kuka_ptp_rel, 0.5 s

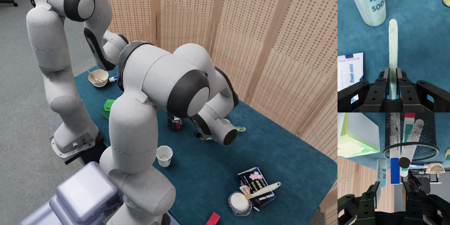R joints 9 6 -3 -151 97 118 -21, 415 -26 158, 18 90 -40, -98 20 0, 32. L joints -18 9 35 -152 -86 159 74, 411 388 78, 39 -18 -90, -36 -93 3, 9. Camera -122 -538 1010, 41 48 -77, 76 -65 0

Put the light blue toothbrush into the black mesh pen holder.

R: PTP_REL {A1 -4.94, A2 -11.27, A3 -4.91, A4 -3.33, A5 -13.04, A6 -3.72, A7 8.63}
R: GRIP(59.8)
L: PTP_REL {A1 14.47, A2 -19.10, A3 -11.87, A4 -4.42, A5 51.24, A6 -10.37, A7 -52.11}
L: GRIP(0.0)
